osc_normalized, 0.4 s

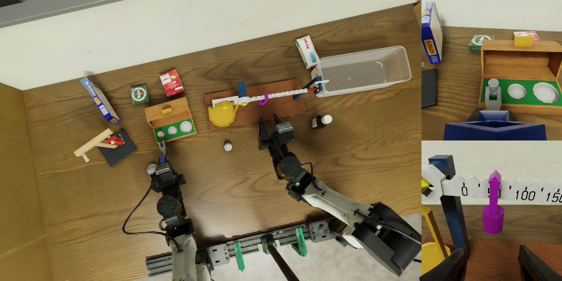R 423 -71 169, 99 2 -16, 2 -100 -3, 41. L 369 291 127, 94 10 -33, 10 -99 0, 14. Camera 330 135 935, 9 -1 -100, -22 -97 -1

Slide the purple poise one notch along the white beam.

[0.080, 0.003, -0.026, 0.000, -0.005, -0.029, 0.12, -0.001, 0.003, -0.002, 0.000, 0.000, 0.000, 1.00]
